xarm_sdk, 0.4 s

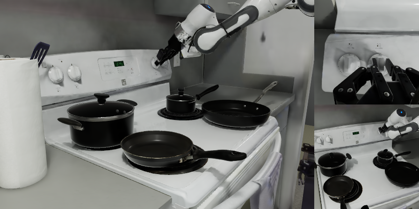R 857 -8 216, 71 -7 -70, 10 99 1, 27. Camera 211 1130 335, 48 -84 -24, -87 -50 0
arm.set_servo_cartesian([856.5, -8.5, 216.2, 179.3, 45.8, 173.6])
arm.set_gripper_position(256)

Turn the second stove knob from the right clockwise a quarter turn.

arm.set_servo_cartesian([855.3, -8.7, 215.6, 177.0, 46.0, 171.6])
arm.set_gripper_position(0)
